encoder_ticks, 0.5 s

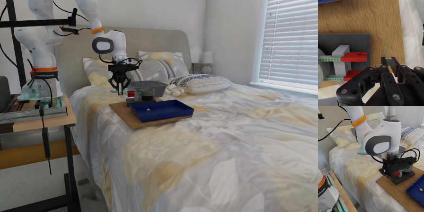R joints -44 11 25 -155 -9 165 -92, 388 -104 107, 1 4 -100, -99 16 -1, 16. Camera 164 -1309 344, 35 90 -25, 93 -36 0
1546,2179,2332,284,1941,3927,1002,16

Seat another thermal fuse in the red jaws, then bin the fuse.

1596,2188,2303,305,1891,3928,1069,0
